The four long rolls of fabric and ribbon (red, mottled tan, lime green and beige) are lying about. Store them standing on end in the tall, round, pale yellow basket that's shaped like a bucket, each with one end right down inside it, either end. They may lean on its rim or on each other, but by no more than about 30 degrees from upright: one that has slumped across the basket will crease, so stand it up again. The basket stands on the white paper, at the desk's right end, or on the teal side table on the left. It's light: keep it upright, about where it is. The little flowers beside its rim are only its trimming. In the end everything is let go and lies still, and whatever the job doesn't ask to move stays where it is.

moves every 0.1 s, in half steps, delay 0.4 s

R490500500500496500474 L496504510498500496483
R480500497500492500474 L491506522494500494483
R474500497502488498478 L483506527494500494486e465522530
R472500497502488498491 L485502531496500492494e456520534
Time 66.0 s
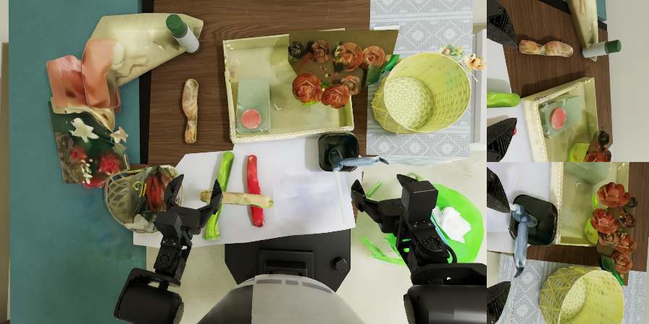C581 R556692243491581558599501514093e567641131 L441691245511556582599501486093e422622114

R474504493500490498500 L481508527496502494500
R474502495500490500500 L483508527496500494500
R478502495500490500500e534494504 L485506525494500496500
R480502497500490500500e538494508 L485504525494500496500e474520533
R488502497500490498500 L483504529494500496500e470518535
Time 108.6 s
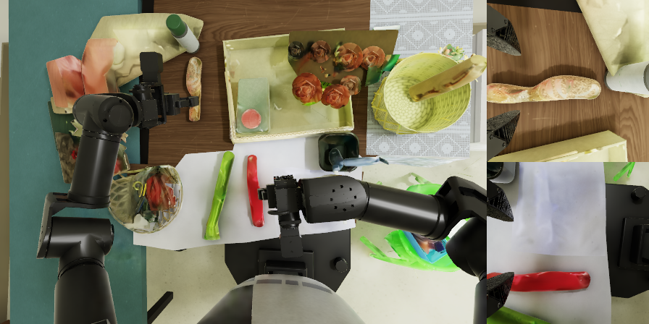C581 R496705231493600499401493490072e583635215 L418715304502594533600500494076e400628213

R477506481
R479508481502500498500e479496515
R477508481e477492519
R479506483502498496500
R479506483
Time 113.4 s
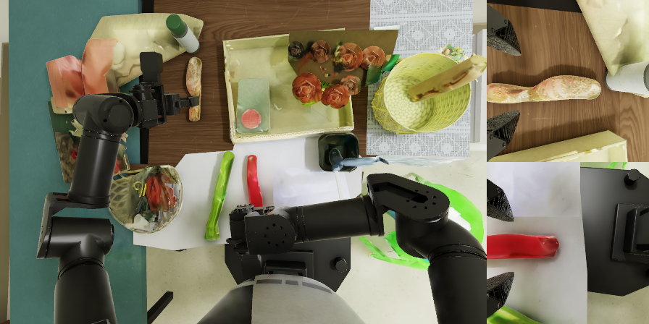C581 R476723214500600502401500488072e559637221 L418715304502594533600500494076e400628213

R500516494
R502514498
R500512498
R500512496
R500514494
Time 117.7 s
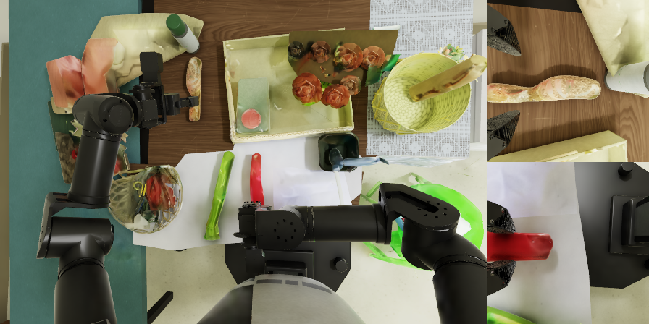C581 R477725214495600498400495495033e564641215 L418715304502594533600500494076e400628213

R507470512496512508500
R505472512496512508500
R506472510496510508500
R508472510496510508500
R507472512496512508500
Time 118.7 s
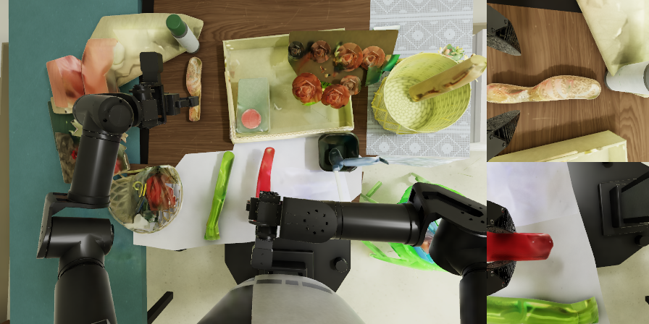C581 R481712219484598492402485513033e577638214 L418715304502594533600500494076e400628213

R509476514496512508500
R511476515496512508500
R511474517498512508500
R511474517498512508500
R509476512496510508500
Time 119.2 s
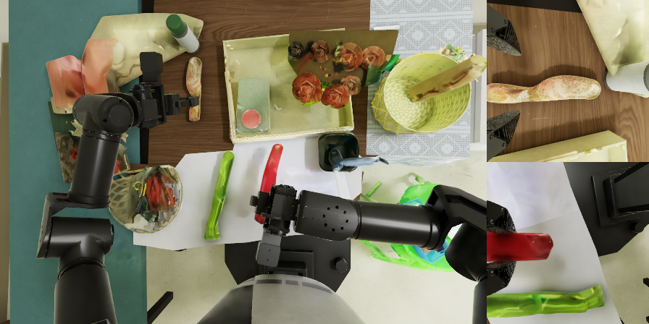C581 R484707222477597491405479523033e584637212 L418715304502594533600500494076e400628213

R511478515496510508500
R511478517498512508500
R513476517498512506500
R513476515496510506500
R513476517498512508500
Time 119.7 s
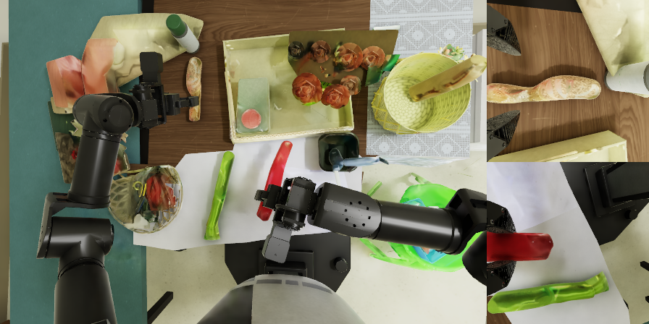C581 R487701225470595490409474533033e590635210 L418715304502594533600500494076e400628213

R513478517498512508500
R511478515498510508500
R513478519498510508500
R515478517498512506500
R515478519498512506500
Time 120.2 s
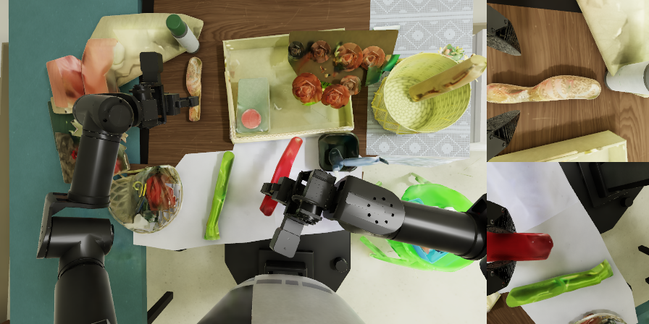C581 R491696229463593491415470543033e596632207 L418715304502594533600500494076e400628213

R511478517496510508500
R515480519498512508500
R515478519498512508500
R515480517498510506500
R515480521498512506500
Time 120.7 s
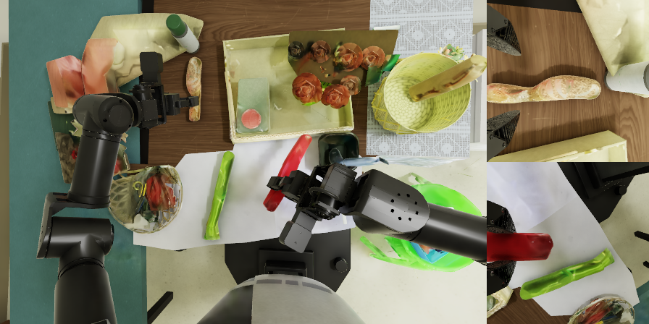C581 R494691233457590492421467552033e602629204 L418715304502594533600500494076e400628213

R515480517498512508500
R515480519498512508500
R515480519498510506500
R509486512500506504500
R509486512500508504500
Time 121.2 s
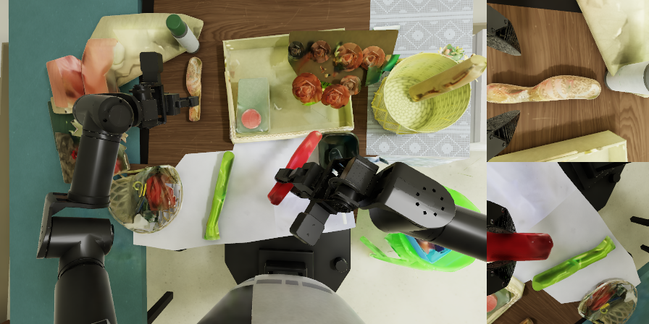C581 R498686238451587494429464561033e607626202 L418715304502594533600500494076e400628213

R511484513498510506500
R517480519498510506500
R517480521498510506500
R515480521498512508500
R515482519498512508500
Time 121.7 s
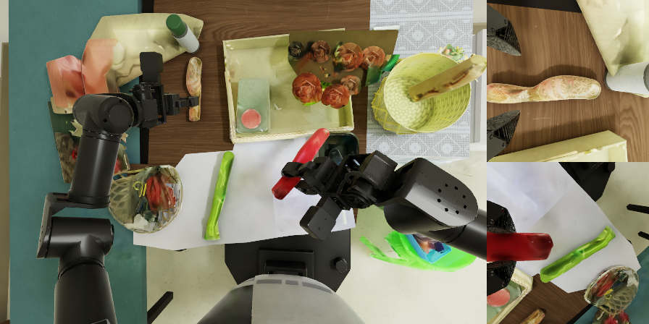C581 R501683241446584497436462567033e611623199 L418715304502594533600500494076e400628213

R511488513500506504500
R511488513500506504500
R513484517498510506500
R519484521498512506500
R517482521500510506500
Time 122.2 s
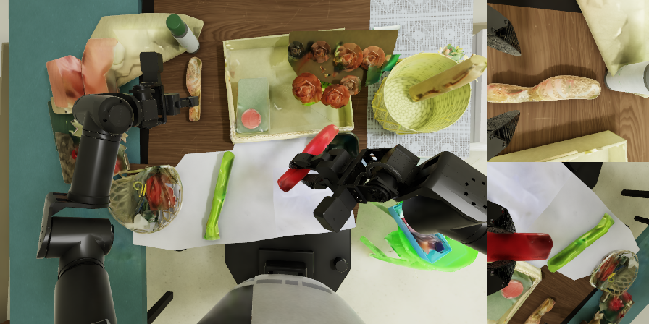C581 R506679246441581500445460574033e615620196 L418715304502594533600500494076e400628213

R517484519500510506500
R517484521498512506500e509494484
R513488515498508504500e507498486
R513488515500508506500
R517488519500510506500
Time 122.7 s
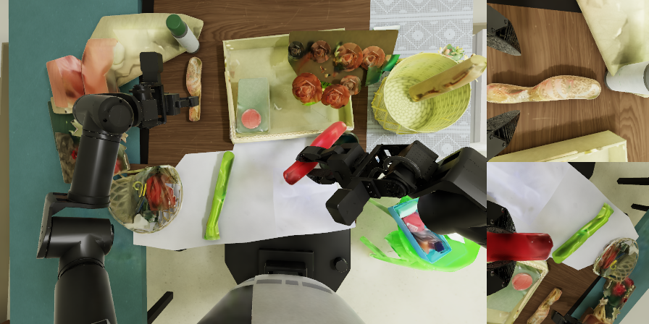C581 R509675250437578504454459578033e617617194 L418715304502594533600500494076e400628213

R521488521498510506500
R519486521498510506500
R519486523498512506500
R519486523498512506500
R515490517500508504500
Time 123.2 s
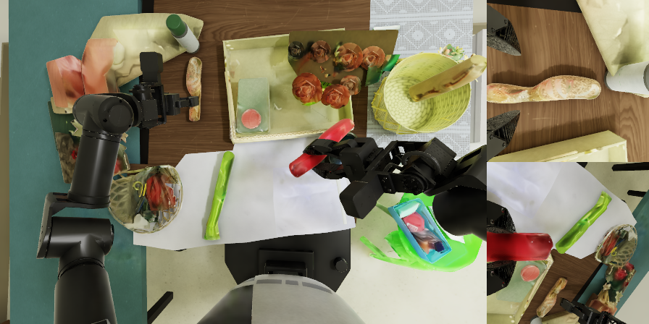C581 R513672254434575508463458583033e620614191 L418715304502594533600500494076e400628213

R515490517500508504500
R517488519498510506500
R521488523500510506500
R521488523500510506500
R519488521498512506500
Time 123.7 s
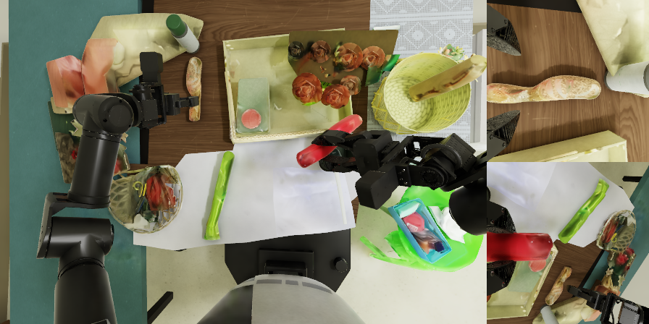C581 R517669259431571513472458586033e622611189 L418715304502594533600500494076e400628213

R519488523500512506500
R517490519500508506500
R517492517498508506500
R519490521498510506500
R521490523500510506500
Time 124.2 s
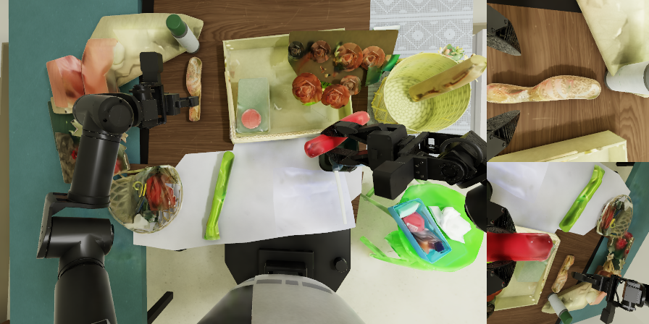C581 R521666264428567518483457589033e624608187 L418715304502594533600500494076e400628213

R521490523500510506500
R519490521500510506500
R519488523500510506500
R517492519500510504500
R519492521500510506500
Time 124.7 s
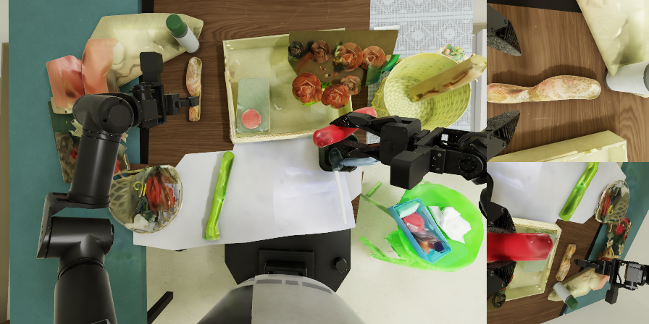C581 R526663269426564523492458590033e625605186 L418715304502594533600500494076e400628213

R519492521498510506500
R523492523500510506500
R521490523500510506500
R521494523498510506500
R519492523500510506500
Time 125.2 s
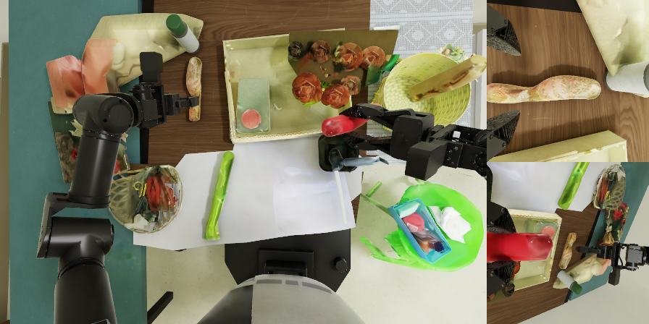C581 R529661273425560529501458591033e626603185 L418715304502594533600500494076e400628213

R519492521500510506500
R519494521500508506500
R519494523500508506500e498508494
R521494525500510508500
R519492523500510508500
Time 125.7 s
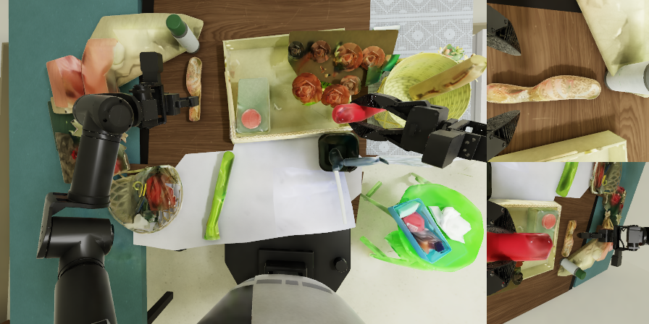C581 R535659279425556535513460591033e627602184 L418715304502594533600500494076e400628213

R521494523500510506500
R519492523500510506500
R519494523500510508500
R517494523500510508500
R519496523500510506500
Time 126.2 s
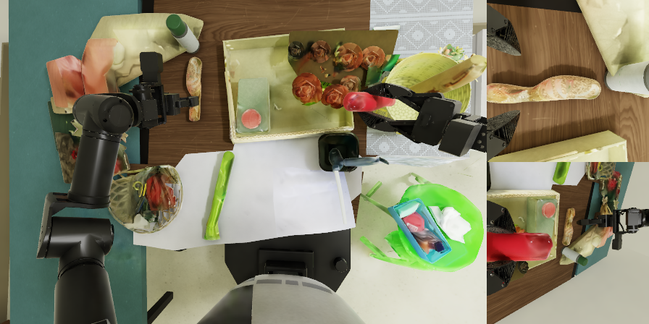C581 R540658284425552541522461589033e627603183 L418715304502594533600500494076e400628213

R519496523500508506500
R521496525500508508500
R519496525502510508500
R519494525502510508500
R517496521500508508500
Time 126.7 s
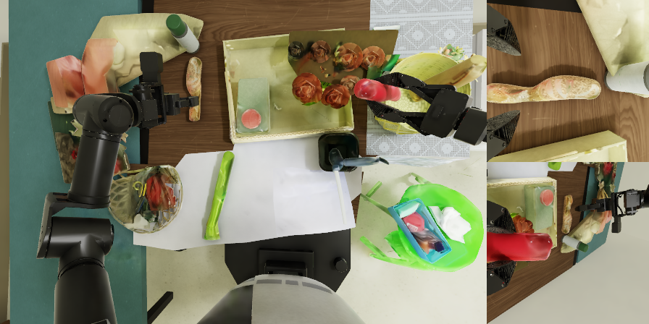C581 R545657290426548547532463587033e626604182 L418715304502594533600500494076e400628213

R513498517500506504500
R511498515500506504500
R513496517500506504500
R515496517502504504500
R511496517502504504500
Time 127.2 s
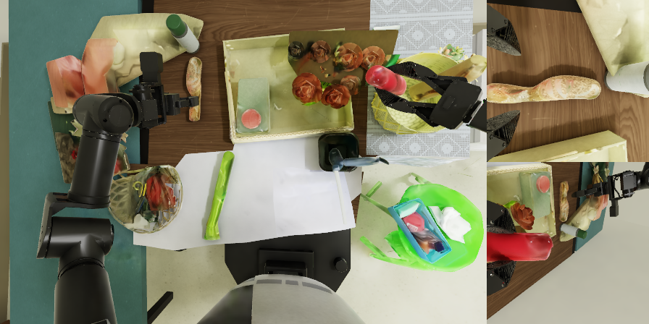C581 R550657295427543553540465585033e625606182 L418715304502594533600500494076e400628213

R511496517500504504500
R509496514500504504500
R509496514
R507494512502504504500
R507494512
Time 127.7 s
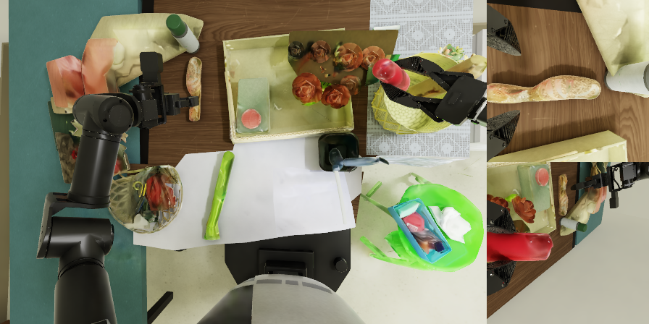C581 R553657298427541555545467583033e625608183 L418715304502594533600500494076e400628213

R506496510
R506496510502502502500
R506496510
R508498510500504502500
R506496510
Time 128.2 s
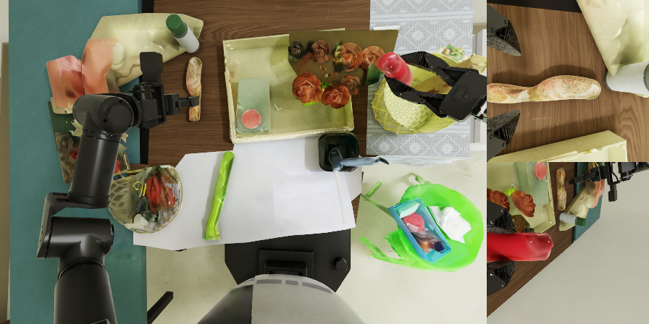C581 R555657301428539557548468582033e624610183 L418715304502594533600500494076e400628213

R506494510502502502500e494514500
R506494510502502504500e492514500
R508500510
R508500508500504502500
R504496508
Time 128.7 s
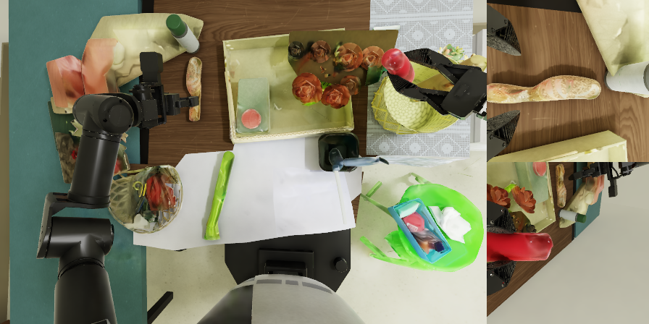C581 R556657303429538559550469581033e623611183 L418715304502594533600500494076e400628213

R500496504
R498496502
R498494502
R498494502
R498494502
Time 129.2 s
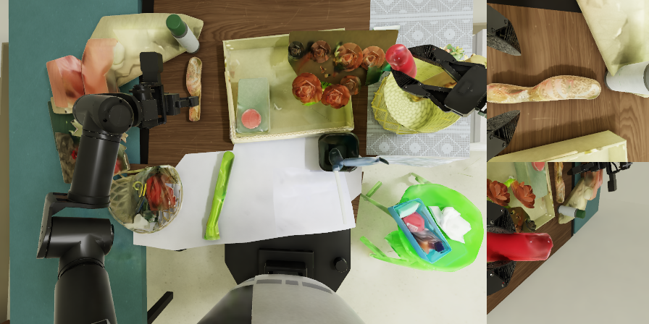C581 R558657305430537560552469580033e622613183 L418715304502594533600500494076e400628213

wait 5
R506510502498504502507
R510522506496506506500
R514532507496508506500
R514534507496510506500
R514530507494510506500
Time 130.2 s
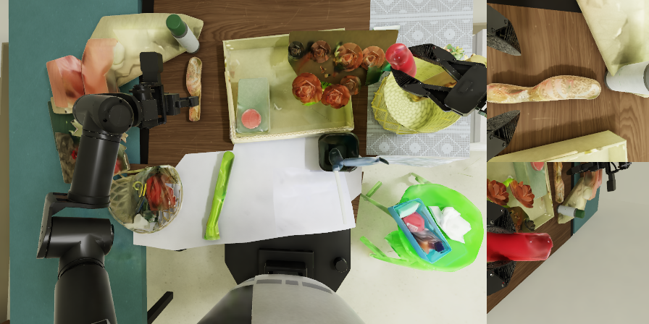C581 R558657305430537561553469579034e622613183 L418715304502594533600500494076e400628213

R512532505494508506500
R510524502496506502500
R510524502496506502500
R512526505496508504500
R514532505496510506500
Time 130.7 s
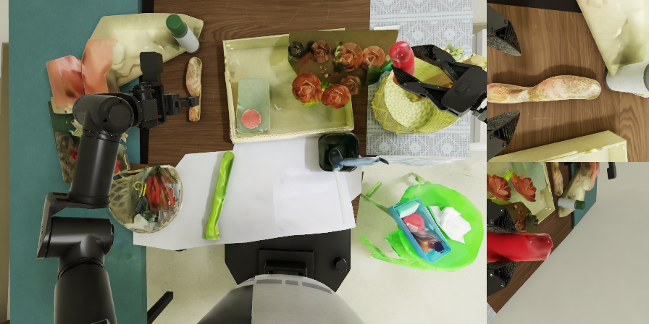C581 R561662307432535565560475576034e620617183 L418715304502594533600500494076e400628213

R514534505494508506500
R514534505494508506500
R514530507496508504500
R510524504496506504500
R512524505496508504500
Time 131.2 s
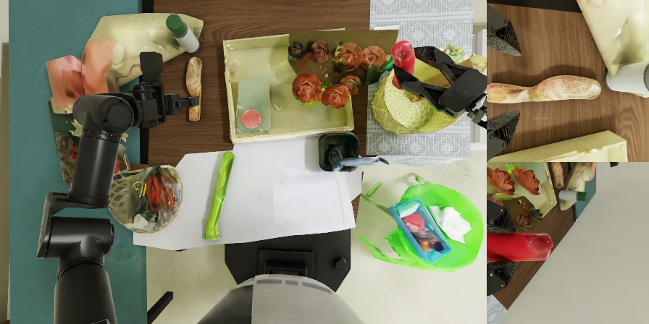C581 R563668309436535568566479573034e618620183 L418715304502594533600500494076e400628213

R514526505496508504500
R514530505496508504500
R514532505496508506500
R514528505496508506500
R514528505496508504500
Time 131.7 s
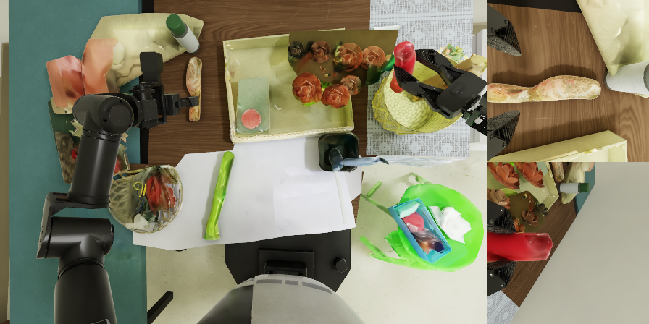C581 R566674311439535571571485569034e616623183 L418715304502594533600500494076e400628213

R512524505496508504500
R508516502
R508514500498504502500
R508516502498504502500
R508520502498504502500
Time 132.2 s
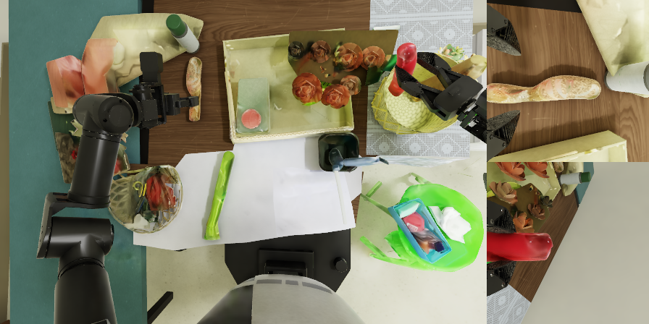C581 R570680312442534574576490564034e613626184 L418715304502594533600500494076e400628213

R510518502498504502500
R508516500498504502500
R506514500498504502500
R506512500498504502500
R506512500
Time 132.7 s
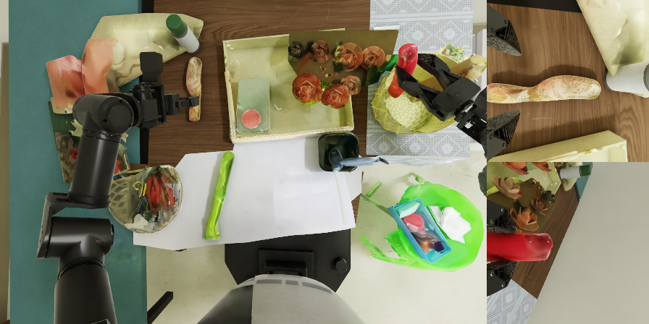C581 R572684313445535576579493561034e612628184 L418715304502594533600500494076e400628213

R506514500498502502500e488512497
R506512502498504502500e488512497
R508512500
R506514498498502502500
R506516498
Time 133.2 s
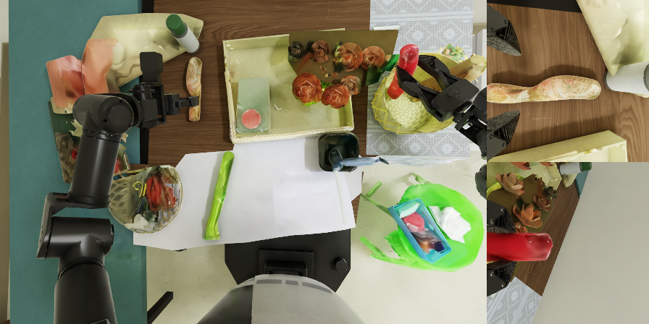C581 R573687314446535577581495559034e610630184 L418715304502594533600500494076e400628213

R506512500498504502500
R506510500
R504512500
R506514498498502502500
R504508500498502500535
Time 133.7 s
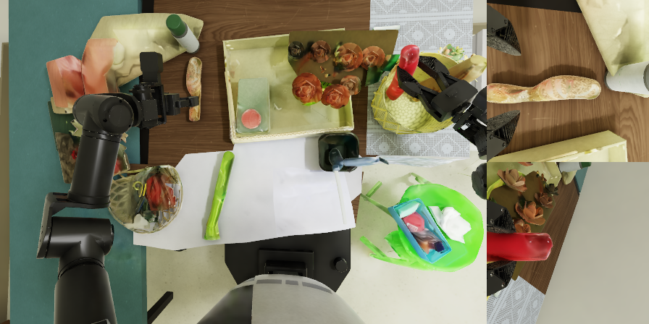C581 R574689314447535577582497557034e608632184 L418715304502594533600500494076e400628213

R500504498498502500535
R500502498500500500527
R502502498500500500510
R502506496
R502504498
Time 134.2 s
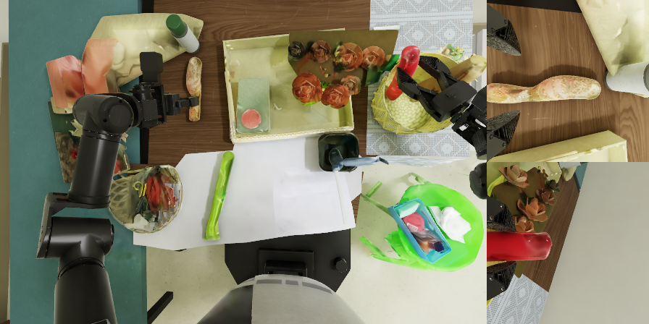C581 R575691315449535578584499555050e607632185 L418715304502594533600500494076e400628213

R500504498
hold
hold
hold
hold
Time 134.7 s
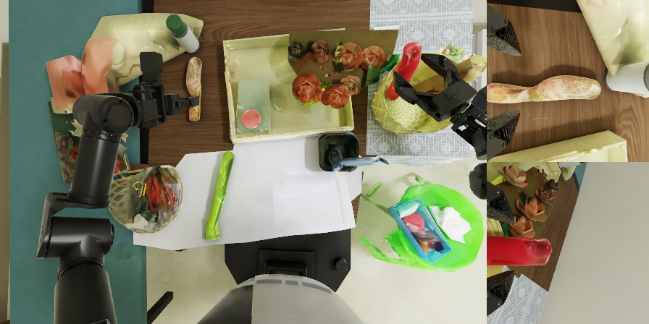C581 R575691315449535579584499555068e607632185 L418715304502594533600500494076e400627214

hold
L507502528502498500500
L513504555506498500500
L523518565508500498500
L519532559506500498500
L512524533
L509530516
L503540514
L506544508
L506526504
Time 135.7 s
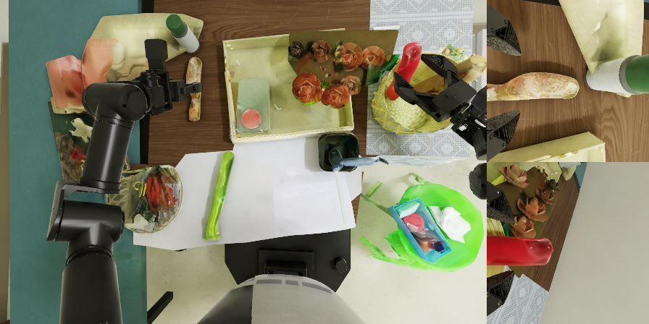C581 R575691315449535579584499555068e607632185 L421719316502593537600500495076e407626222

L504520504
L504520506
L504520502e516504505
L504518502e514506503
L506516502
